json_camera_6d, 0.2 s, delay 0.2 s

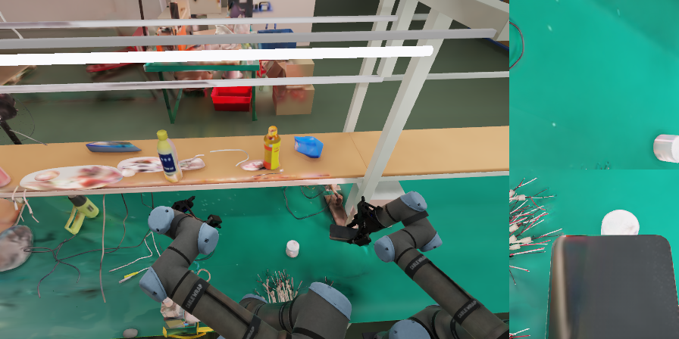R 395 272 1145, -51 53 68, 22 -68 70, 75. L -167 240 1029, 30 33 90, 80 -60 -4, 87. Camera 1286, 0 -72 -70
{"right": {"position": [0.395, 0.272, 1.145], "rotation": [-0.829, -0.509, -0.229, 0.224, -0.679, 0.699], "gripper": 0.075}, "left": {"position": [-0.167, 0.240, 1.029], "rotation": [-0.525, -0.727, 0.443, 0.797, -0.602, -0.043], "gripper": 0.087}}

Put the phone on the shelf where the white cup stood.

{"right": {"position": [0.264, 0.186, 1.089], "rotation": [-0.777, -0.617, -0.125, 0.404, -0.641, 0.653], "gripper": 0.035}, "left": {"position": [-0.167, 0.239, 1.029], "rotation": [-0.524, -0.727, 0.443, 0.798, -0.601, -0.043], "gripper": 0.088}}
